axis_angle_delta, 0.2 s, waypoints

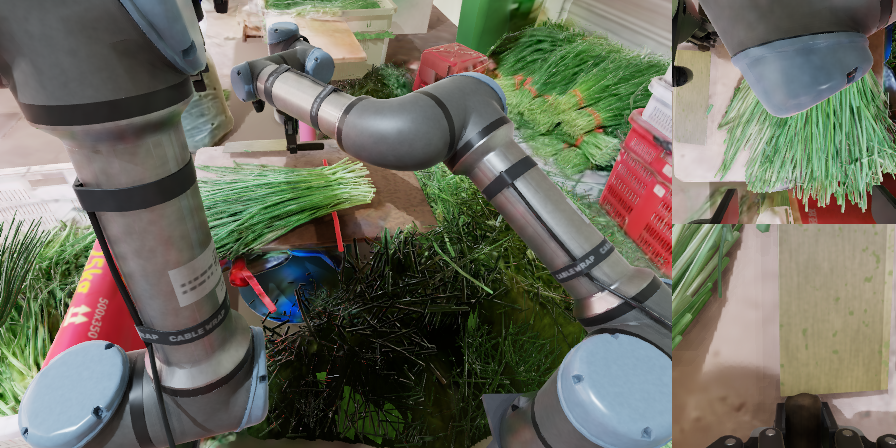R 776 128 33, 0 -1 -100, 100 3 0, 25. L 590 279 308, 1 -8 -100, -99 -15 0, 88. Camera -188 23 658, 72 -1 -69, -1 -100 0

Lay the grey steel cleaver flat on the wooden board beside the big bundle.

right position: 0.0 0.0 -1.0; rotation: 0.21 0.01 -0.98 0.1; gripper: 0.0
left position: 0.0 0.0 0.0; gripper: 8.7
